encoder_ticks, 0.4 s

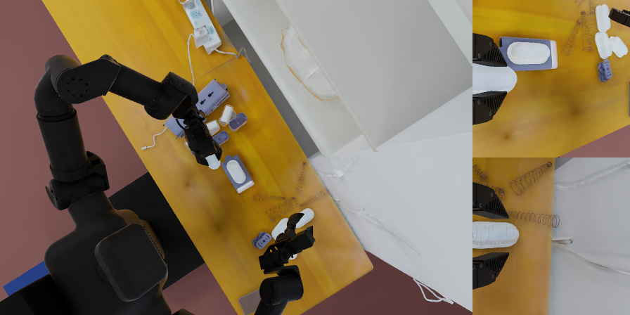R joints -15 -52 17 -120 -96 50 -55, 505 -264 70, 65 3 -76, 5 -100 0, 51. L joints 33 140 10 -124 70 -3 -29, 337 121 125, -4 -53 -85, -99 11 -2, 37. Camera 382 42 1287, 3 3 -100, 85 -53 1
1882,1451,2242,686,959,2613,1422,51,2424,3645,2156,641,2848,2014,1713,37

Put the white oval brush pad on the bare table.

1882,1451,2242,686,959,2613,1422,50,2509,3610,2164,526,2845,1990,1906,0
